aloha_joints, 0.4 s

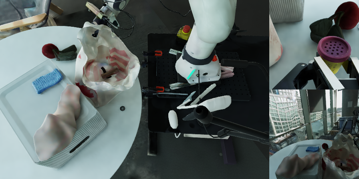R joints -16 42 -18 -121 99 108 23, 560 -136 45, 63 64 -44, 71 -71 -2, 41. Camera 243 514 777, 3 -45 -89, -100 -7 0
[-0.273, 0.725, -0.322, -2.107, 1.719, 1.885, 0.402, 0.47]

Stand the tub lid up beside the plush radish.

[-0.297, 0.799, -0.303, -2.047, 1.753, 1.864, 0.369, 0.01]
